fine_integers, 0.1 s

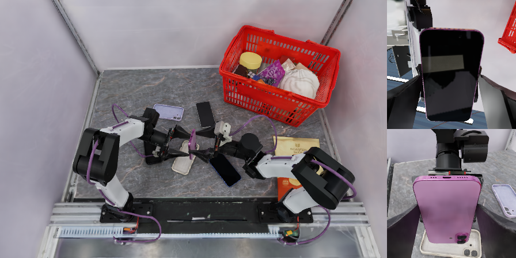R 218 34 200, 26 96 12, 97 -26 1, 72. L 225 63 149, -23 -90 -37, 97 -24 -4, 71. Camera -155 11 968, 49 3 -87, 1 -100 -3
21803,3442,19969,-12987,-10062,-14674,7153,22513,6268,14913,16845,13611,-11758,7133

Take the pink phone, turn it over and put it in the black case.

21803,3442,19969,-12987,-10062,-14674,8260,22519,6245,14920,16853,13592,-11745,5990
